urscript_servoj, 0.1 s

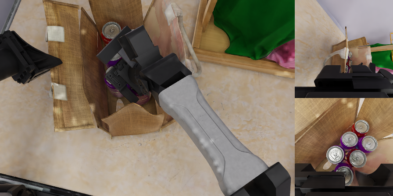R joints 45 130 119 -50 -6 -16, 369 68 103, 28 42 -86, 88 -48 5, 73. L joints 12 72 57 -25 32 -41, 341 259 207, 74 -39 -54, 24 -60 76, 2. Camera 147 -3 762, 27 6 -96, 22 -98 0
servoj([0.7835, 2.2608, 2.0758, -0.8656, -0.0983, -0.2758]) # right
rq_move(3) # right
servoj([0.2095, 1.2571, 0.9947, -0.4353, 0.5668, -0.7137]) # left
rq_move(246) # left

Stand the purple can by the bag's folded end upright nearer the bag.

servoj([0.7841, 2.2482, 2.0823, -0.8851, -0.0906, -0.2622]) # right
rq_move(1) # right
rq_move(255) # left
